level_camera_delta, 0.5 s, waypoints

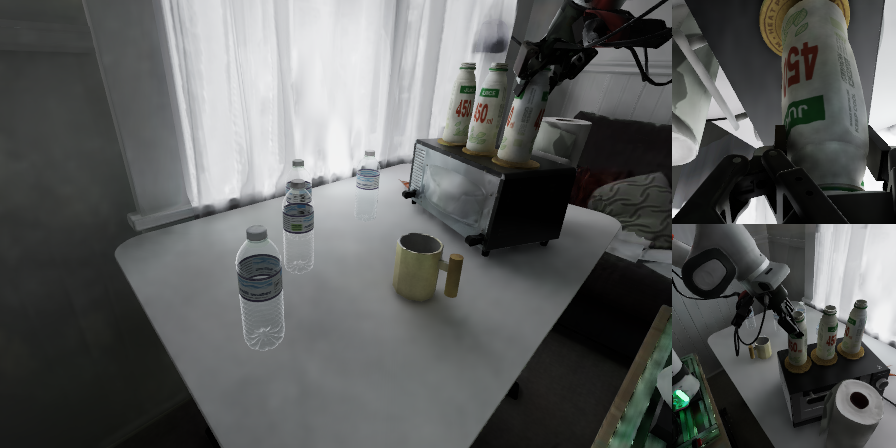R 409 41 730, -5 86 50, -100 0 -10, 56. Camera 399, 1 44 90, 100 -3 0

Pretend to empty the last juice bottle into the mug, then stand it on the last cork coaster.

R502503503500498499460
